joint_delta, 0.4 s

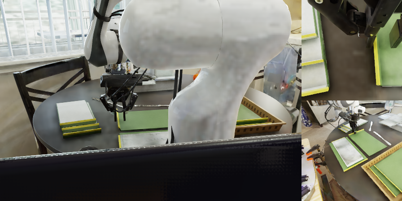R joints 4 30 8 -127 -9 157 20, 529 118 30, 0 0 -100, 0 -100 0, 27. Camera -407 143 433, 93 -14 -34, -15 -99 0

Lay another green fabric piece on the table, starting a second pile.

R524515497514499502522501
